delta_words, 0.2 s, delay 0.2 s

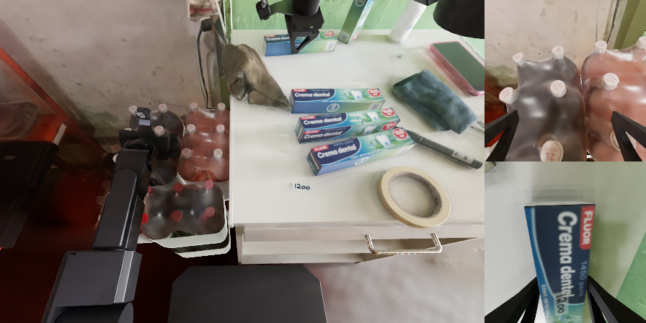R 135 317 543, -1 98 21, -11 -21 97, 48. L -253 512 388, -10 53 84, 99 15 2, 99. Base. Camera 341, 1 86 51, 100 -1 0

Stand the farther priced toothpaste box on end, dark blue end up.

R left 3 near 1 tipleft 1 close 18 L right 0 tipaway 0 close 1 B500500500
